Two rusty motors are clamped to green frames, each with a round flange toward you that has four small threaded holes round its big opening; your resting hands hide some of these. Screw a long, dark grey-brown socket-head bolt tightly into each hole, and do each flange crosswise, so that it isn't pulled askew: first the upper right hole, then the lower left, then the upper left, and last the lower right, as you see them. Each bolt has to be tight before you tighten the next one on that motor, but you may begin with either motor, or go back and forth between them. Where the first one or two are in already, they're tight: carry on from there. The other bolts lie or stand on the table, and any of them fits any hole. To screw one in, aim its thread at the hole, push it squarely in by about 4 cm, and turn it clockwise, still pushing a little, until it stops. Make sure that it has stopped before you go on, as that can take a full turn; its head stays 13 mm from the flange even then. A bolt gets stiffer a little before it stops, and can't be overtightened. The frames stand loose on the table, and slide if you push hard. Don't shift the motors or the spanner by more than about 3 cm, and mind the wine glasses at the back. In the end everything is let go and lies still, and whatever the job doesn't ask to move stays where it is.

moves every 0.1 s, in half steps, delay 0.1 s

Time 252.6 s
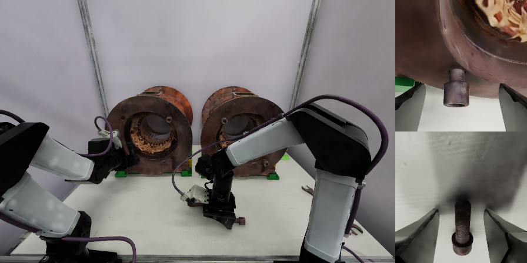C522 R523625348492600504511497599045 L424598407505526596597474502073

R503510503 L500506497
R502510501 L500506497
R502508501497502497460 L500506497
R502510501497502497460 L500506497
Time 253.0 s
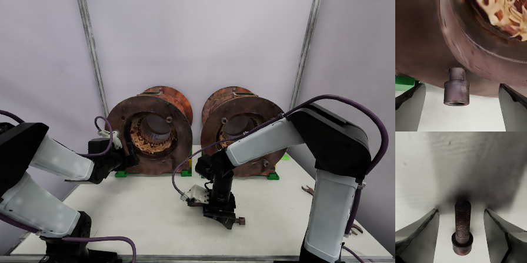C522 R523625348492600503511497599038 L424599407505526596597474502073

R503508503498502499469 L500506497
R501508498498500499488 L500506497
R501508498498500499488 L500506497
R501508498498500499488 L500506497
R501508498 L500504497
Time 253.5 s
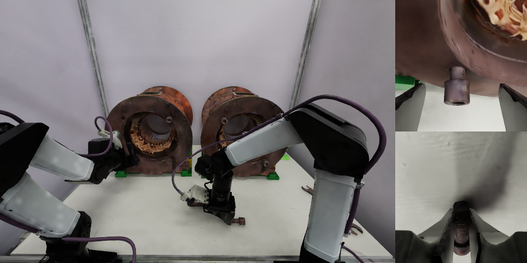C522 R523625348492600503511498599013 L424599407505527596597474502073

R501508498
R501508498
R501508498
R503508500
R502508501
R501508498
R501508498
R501494498 L501498487
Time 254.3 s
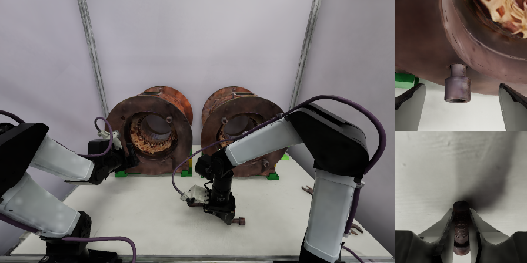C522 R523625348492600503511498599013 L424600406505527596596474502073

R503480500 L502498473
R497452503500514506490 L519486442502502489500
R489424509504526511490 L535478420501502477500
R477404517507554525490 L574462405499508452500
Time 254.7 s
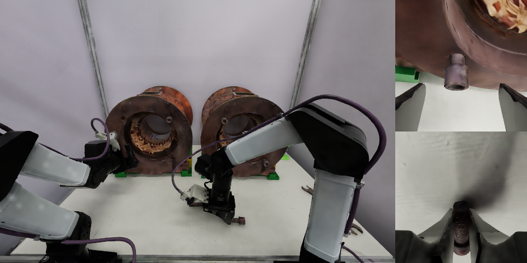C522 R523624349492600503513498599013 L424597402506524597596471501073

R470394522514576536490 L599458401495512432500
R465392522513596549490 L618462401485516413500
R458394524510606556490 L622474399473516403500
R449396528505610565490 L622476402463518396500
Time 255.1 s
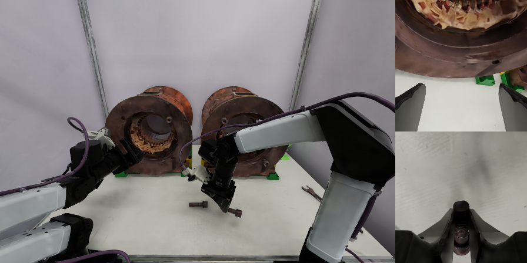C522 R520613352481597513546497589013 L441581386523508597580443485073

R440394535504612572490 L618472407457518394500
R434388543501610581490 L612450414454514391500
R428382546499608587490 L608426422454512388500
R427380548494602593490 L600410431454508388500
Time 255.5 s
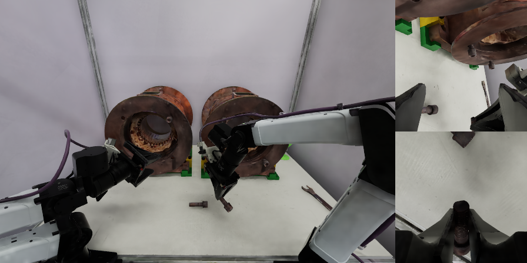C522 R514600357465589529583514554013 L464577369547508588539409487073

R427378548490598597490 L595400439453506390500
R425374549486592602490 L572406459459500406500
R422362554483588607490 L551406475467496419500
R420352558484580610490 L518418497480492440500
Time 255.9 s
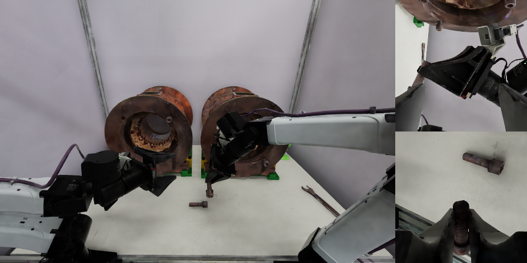C522 R506588363452576545587549510013 L481570356560506580498400509073

R421342561484574613490 L502434507490490460500
R433354553490556600490 L498450506497494476500
R445366545495544585490 L499462504499496486500
R464392529503528561490 L502468501501498490500
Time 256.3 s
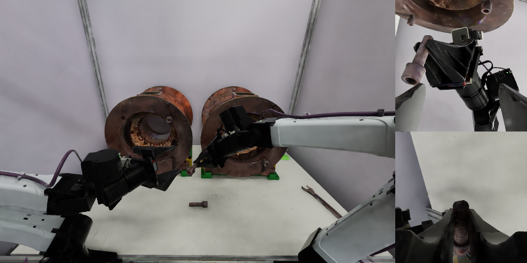C522 R497576370443560556558578476013 L482565356558501582480403516073

R474414517509516542490 L503470500501498493500
R482430508512508529490 L503476500
R486438504513504522490 L504488498
R487442502515502519490
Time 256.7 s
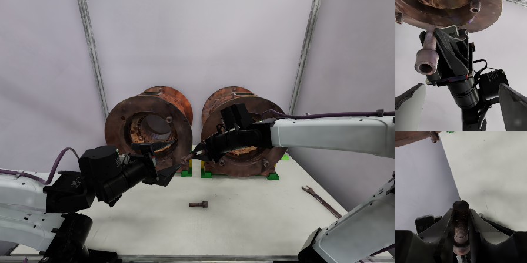C522 R495571373440554559543584468013 L482560356557498582475404515073

R490444502517502517490 L503506500
R490446502517502514490 L500504500
R495454503514500512490
R496470505509500508490
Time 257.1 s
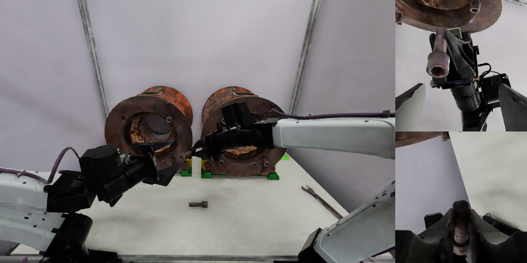C522 R494566373438548561539587470013 L482561356557499582476404515073

R498486506505500504490
R499498504
hold
hold
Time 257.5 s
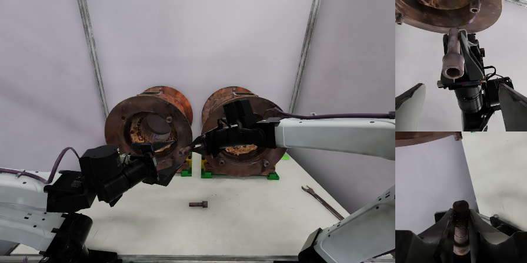C522 R493563373436544563536590474013 L482560356557499582476404515073

R502504501
R502504501
R502504501 L500504500
R502504501 L500506500
R502504501 L500504500
R502504501 L502504501
R502504501 L500504500
R502504501
R502504501
hold
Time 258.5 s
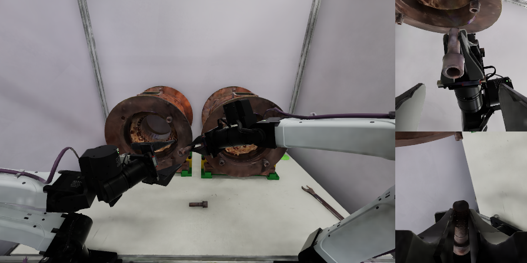C522 R493563373436544563536590474013 L482560356557499582476404515073

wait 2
L506488500501504496500
L510472501504506490500
L516470509502506489500
L522468514503508487500
L527472518505508488500
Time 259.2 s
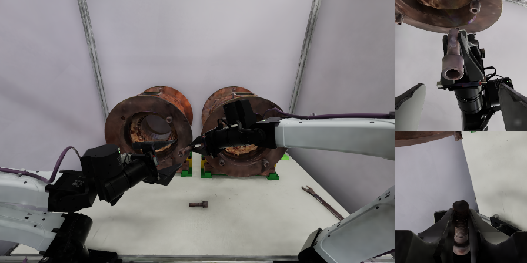C522 R493563373436544563536589473013 L483560357557499582476404515073

L527476518505510488500
L528476516505510488500
L525474517505510488500
L522472511505508488500
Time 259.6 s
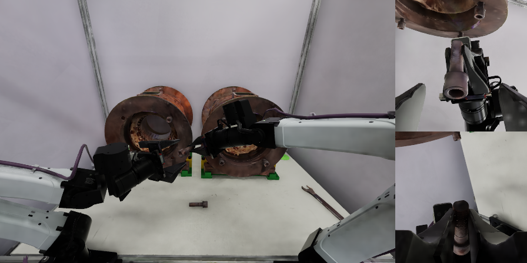C522 R493564373436545563536589473013 L486562362557500582477404516073

L518474507504508490500
L510484501504506493500
L503498500501502498500
L500494497
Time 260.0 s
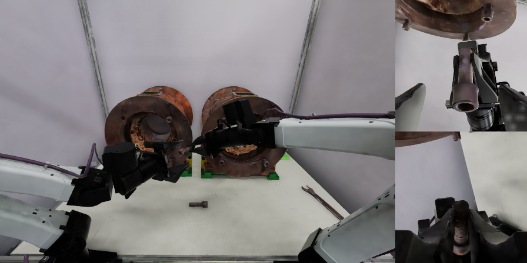C522 R493564373436545563536589473013 L488564364558502581479404517073

L500494497
L498494499
L499494502
L500494500501502496460
L498494499501502496460
L500494497501502496460
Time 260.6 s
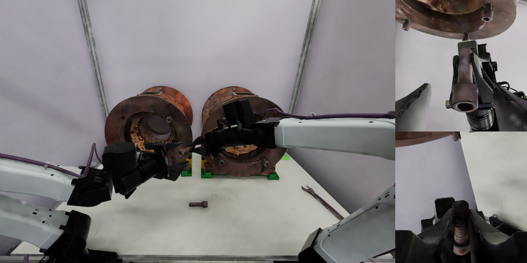C522 R493564373436545563536589473013 L488564364558501581479404516049

L500496497501502496464
L501496498501502496469
L501502498501502498479
L501502498501502498479
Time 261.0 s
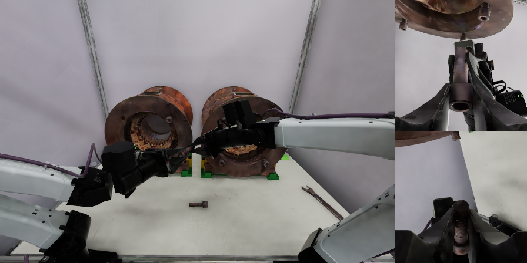C522 R493564373437545563536589473013 L488563364558500581478404516021

L501502498500502500479
hold
hold
hold
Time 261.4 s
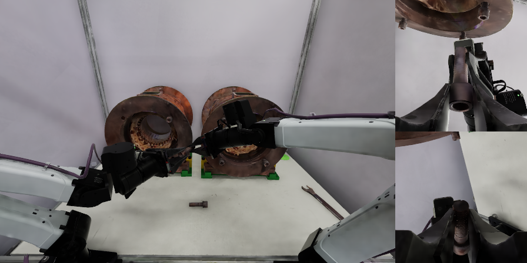C522 R493564373436545563537589473013 L488563364559500581478404516022

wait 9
R499498502502500501538
R499498502502500501538
R500498500502500501533
R503512497 L496494502
R504518495494500495500 L495492503501496496490
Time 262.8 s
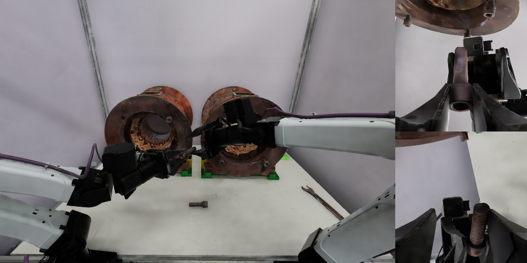C522 R493561374435542564534591475050 L489564363560502580480403517022

R504518495495500496500 L495492503501496496490
R504518495495500496500 L495492506501496496490
R512514492495500496500 L495492506501496496490
R521510491495500496500 L496492505501496496490
R539514483498496485500 L494492500
R556518475500490476500 L493490496
R564548460504474450500 L488490490
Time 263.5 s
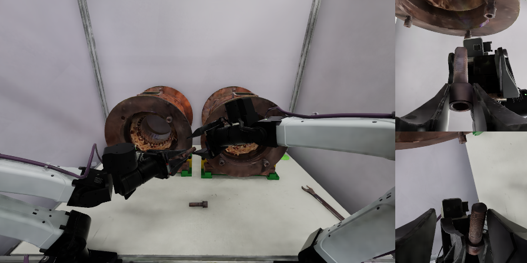C522 R495561374437543564535590474050 L488565363560502580480403517022

R563574449509458428500 L483490483
R554602441511440409494 L469492484500494497490
R549622437511428396494 L454496495499488502490
R548634439509416392500 L419494523497474503490
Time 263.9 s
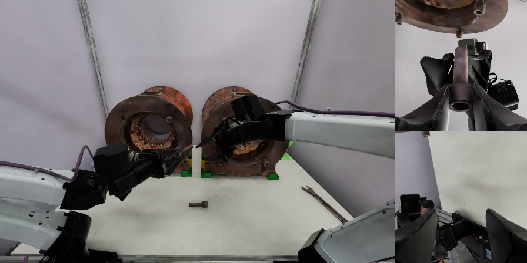C522 R503568370442557559562577487047 L485561361559497581475404515022

R548640439506410389500 L394494546496464505490
R546632434505400393500 L369494566492454506490
R547620437504396398500 L355498578489450509490
R547608443502394406500 L358494575489454509490
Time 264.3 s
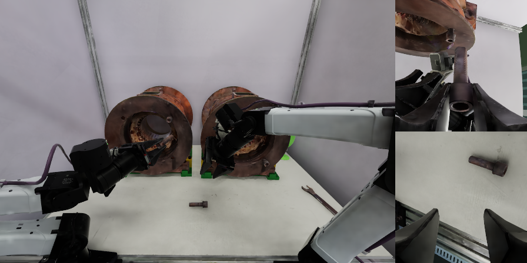C522 R507586363456580540590539520045 L467556368541493591468405507022

R547600448498396411500 L367486570488462508490
R542578457496412428500 L379472559490472502490
R540556466496428441500 L389464555493480499490
R535530475496454462500 L402458552495488496490
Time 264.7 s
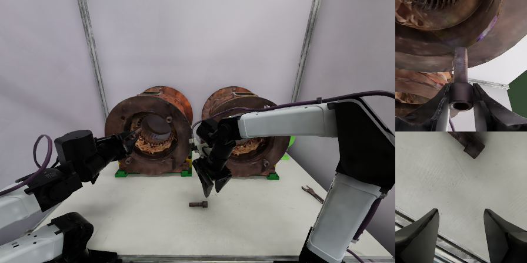C522 R509601357474594524580507560045 L439555381508497600470405500022

R529512482498472475500 L412458556497492495490
R522504484498484485500 L444458552500502494490
R517504483496488486500 L469448545507508495490
R516504482495490488500 L503436530514514496490
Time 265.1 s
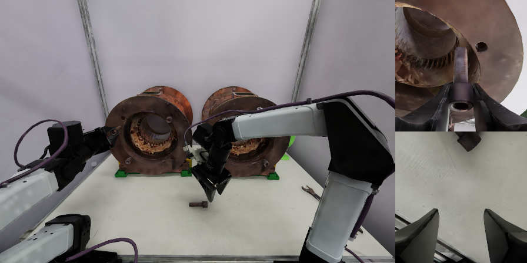C522 R511603357479595522572500569045 L419556391491507599469405504022

R516504482495492488500 L515430519520514499490
R512504484495494490500 L518430507520512499490
R510504488495496493500 L511436502520508499490
R505504494 L508438499518508497490
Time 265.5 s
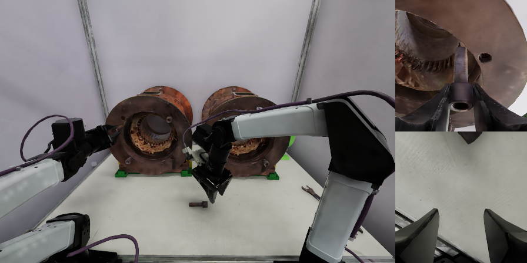C522 R513603355482596520570498572045 L419556395495509599468405506022

R503502497 L510440498517506499490
L508444499517506499490
L507444498516504500490
L506450500514504499490
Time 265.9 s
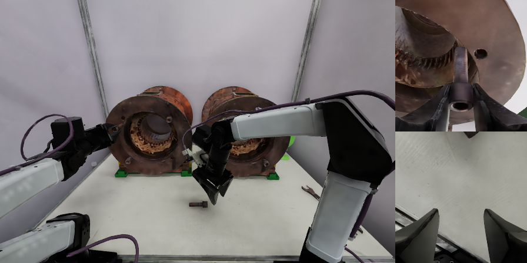C522 R513603354484597519569498572045 L420554395496506600468405504022

L506466500508504499490
L503488500
hold
L500510500
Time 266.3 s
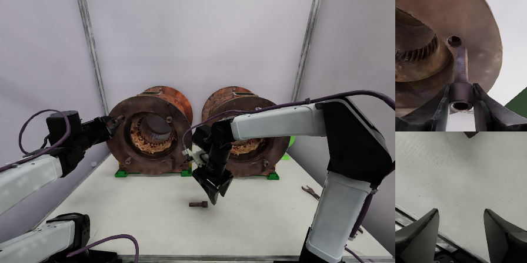C522 R513603354484597519569498572045 L421547395498499600468405498022

L497510500
L499510502
L499510502
L499510502
L499508502
L499508502
L499508502
L500508500
L498508499
L499506502
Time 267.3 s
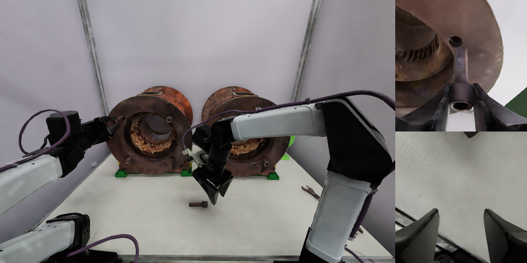C522 R513603354484597519569498572045 L421547395499499600468405499022

L499504502
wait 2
L499504504
L498506509
L498506511
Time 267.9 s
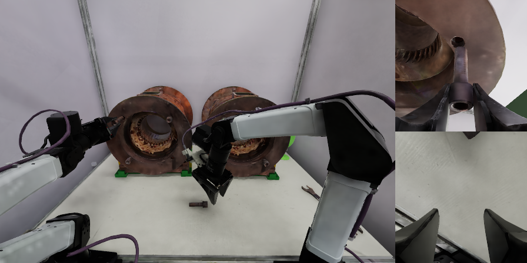C522 R513603354484597519569498572045 L421548395499501600468405500022

L498504511
L498496509
L500490506507498501490
L500486503510498501490
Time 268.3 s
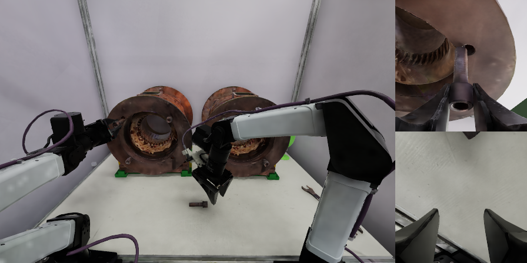C522 R513603354484597519569498572045 L421551397499504600467406504022

L500486503510498501490
L499486502510500501490
L500486500510500501490
L500486500510500501490
L501484498510500501490
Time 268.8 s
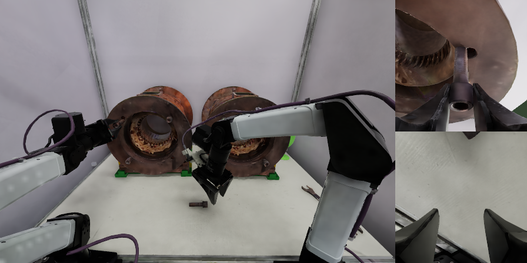C522 R513603354484597519569498572045 L421551398498505600467406504022

L500486500509500502490
L500486500507500501490
L500486500507500501490
L500486500507500501490
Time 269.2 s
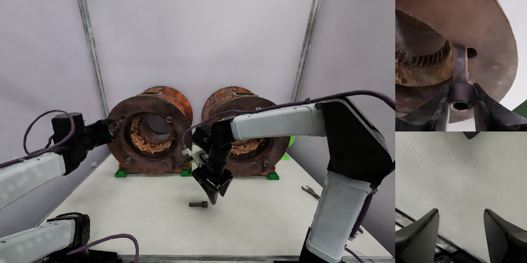C522 R513603354484597519569498572045 L421551398498504600467406503022

L501490493507500501490
L502494486507500501490
L502488483507500501490
L501486480
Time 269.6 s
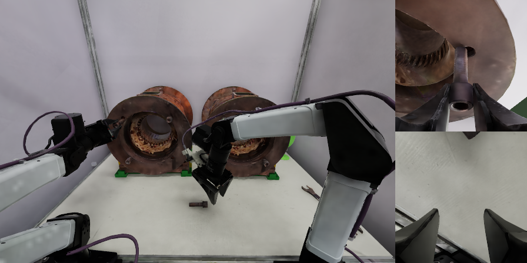C522 R513603354484597519569498572045 L421550397498502600467405501022

L501492487
L501498493
L502504501
L500506506493500499490
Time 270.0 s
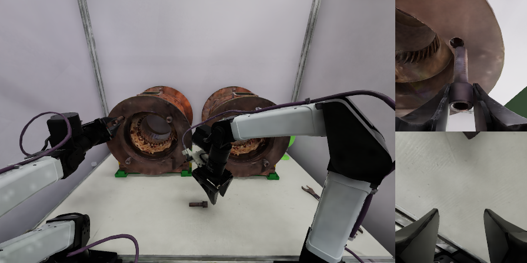C522 R513603354484597519569498572045 L421548395498498600468405498022

L499506510493500499490
L499500510
L501498508
L500492506
L502484501
L502482501
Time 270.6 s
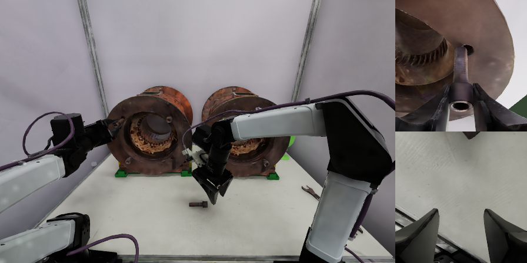C522 R513603354484597519569498572045 L421551397498502600467405501022

L502480501
L503480500
L503482500
L501490498
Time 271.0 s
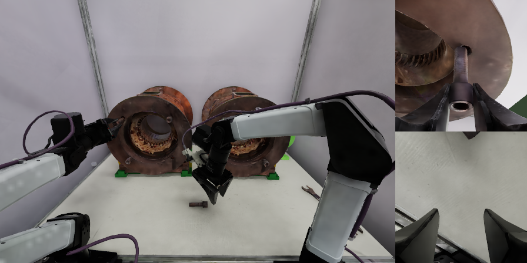C522 R513603354484597519569498572045 L421549397498501600468405501022

hold
L500504500
L500506500
L500506500
L500506500
L500504500
L500506500
L500504500
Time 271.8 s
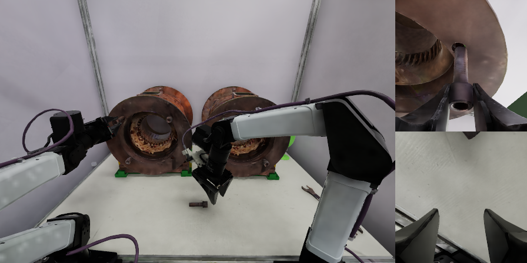C522 R513603354484597519569498572045 L421548397498501600468405500022

hold
L499502502500500503490
hold
L500500503
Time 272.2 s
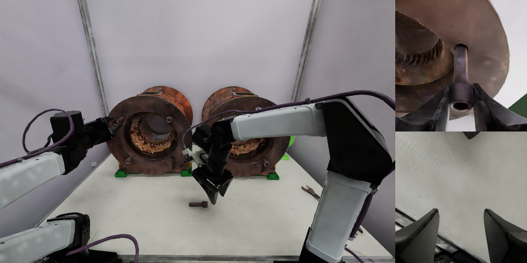C522 R513603354484597519569498572045 L421549397498501600468405501022

L499500504
L499500504
hold
L500498503
L500496503
L499496504
L499494504
L499494507
L501494508
L501492511
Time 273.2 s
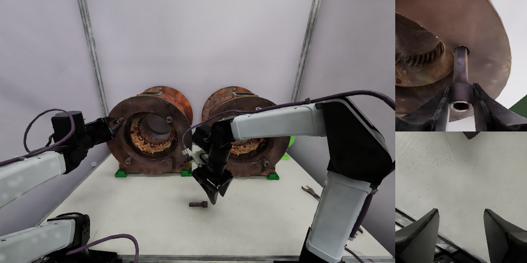C522 R513603354484597519569498572045 L421549398498502600468405501022

L499492513
L500492516
L500494516503500500490
L501496517
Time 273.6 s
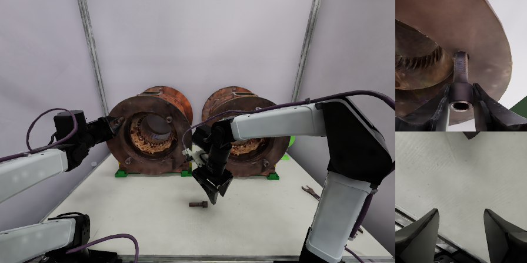C522 R513603354484597519569498572045 L421549401498501600468405501022

L501500517
L501500517
L501498517
L500498518
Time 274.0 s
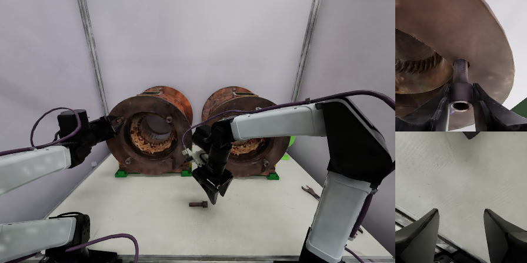C522 R513603354484597519569498572045 L421549403499501600468405501022

L499498513
L500498516
L500500516
L501500514
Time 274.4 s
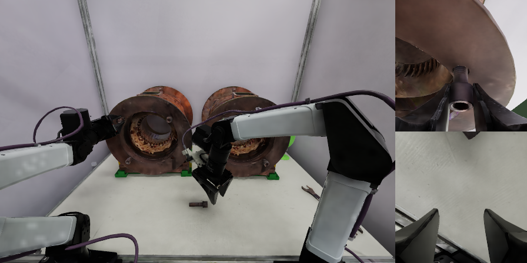C522 R513603354484597519569498572045 L420549406499501600468405501022

L500500516
L500500500
hold
L501496496
hold
L500504503497500531490
L499506507496498563490
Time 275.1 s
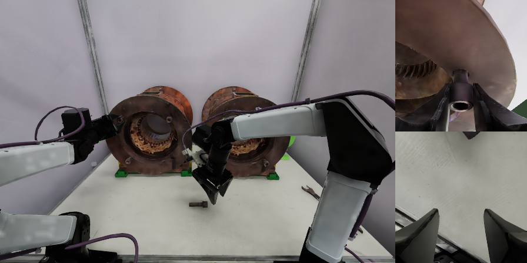C522 R513603354484597519569498572045 L421549406499501600469405501022

L499504507493498605490
L496506507493498637490
L495506509491498654490
L493504508492498662490
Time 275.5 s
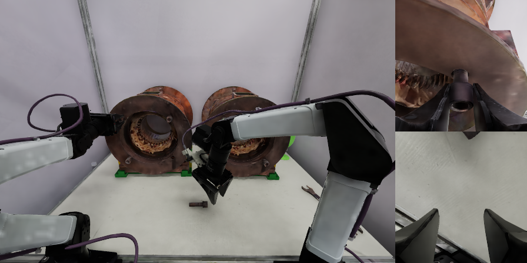C522 R513603354484597519569498572045 L421548407498501600513401502022

L493502508493496664490
L492500506493496666490
L492494506498496667490
L492486506500496667490
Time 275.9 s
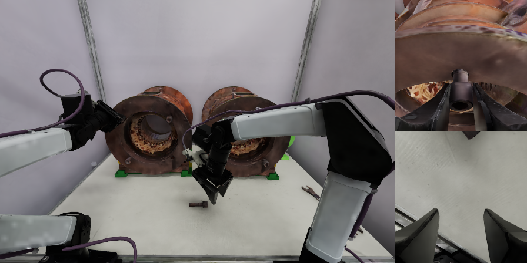C522 R513603354484597519569498572045 L422548407497502600577437503022

L493492505499498666490
L493504505496496666490
L495504503496496666490
L497502503496496666490
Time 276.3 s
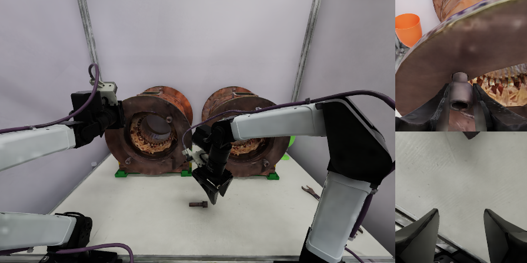C522 R513603354484597519569498572045 L423549407497502600600509503022

L497502503498498667490
L500502503498500667490
L502502501500500667490
L503502503500500667490
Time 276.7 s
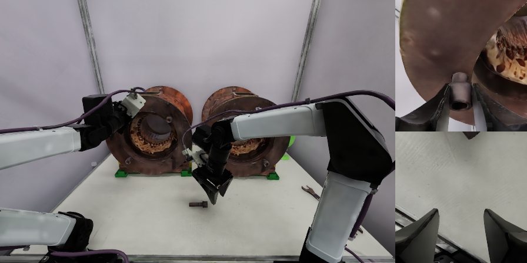C522 R513603354484597519569498572045 L423550407497502600565576500022

L505504504499502666490
L500500500500500500490
L500500500500500500490
L503498500500500482490
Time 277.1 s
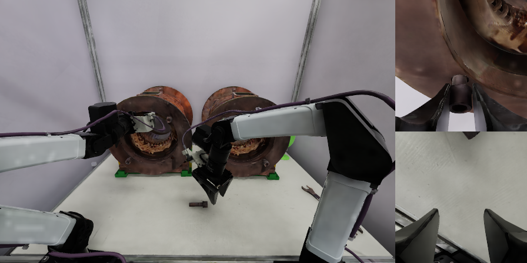C522 R513603354484597519569498572045 L423550408497501600521598499021

hold
hold
L500502500501502530490
L500504503501504559490
L500506503500504598490
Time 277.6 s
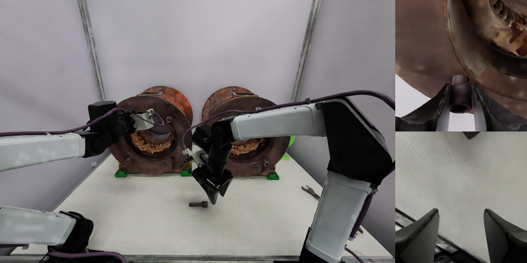C522 R513603354484597519569498572045 L423550408497502600521598499021

L504506501500504625490
L500500500500500500490
L500500500500500500490
L500498500502500483490
